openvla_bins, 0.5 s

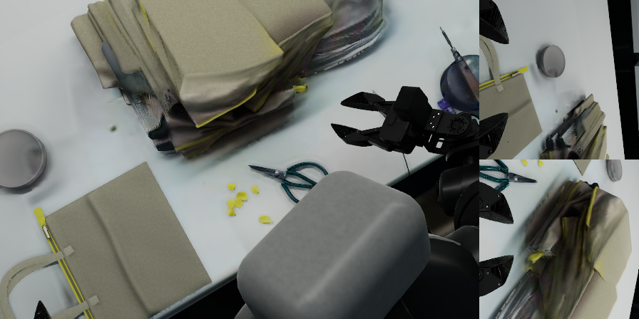R 202 -89 1014, -68 -22 70, 43 -89 14, 45. L -387 243 865, -8 -70 71, 99 -12 0, 92. Camera 1106, 0 -17 -99

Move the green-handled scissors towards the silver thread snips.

61 198 163 127 134 106 120 128 128 128 128 128 128 255
